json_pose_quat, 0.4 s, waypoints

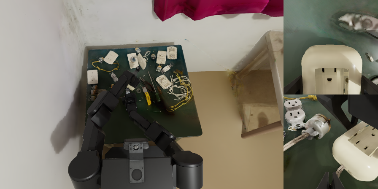R 530 75 16, 87 20 -45, 22 -98 0, 5. L 597 33 27, 17 -13 -98, -58 -81 1, 66. Camera 23 -14 1238, 37 -1 -93, -2 -100 0
{"right": {"position": [0.530, 0.075, 0.016], "rotation": [0.059, -0.846, -0.092, -0.522], "gripper": 0.005}, "left": {"position": [0.597, 0.033, 0.027], "rotation": [0.037, 0.946, -0.305, 0.104], "gripper": 0.066}}

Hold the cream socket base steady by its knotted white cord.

{"right": {"position": [0.530, 0.073, 0.016], "rotation": [0.056, -0.846, -0.100, -0.520], "gripper": 0.004}, "left": {"position": [0.597, 0.033, 0.017], "rotation": [0.031, 0.948, -0.307, 0.084], "gripper": 0.050}}
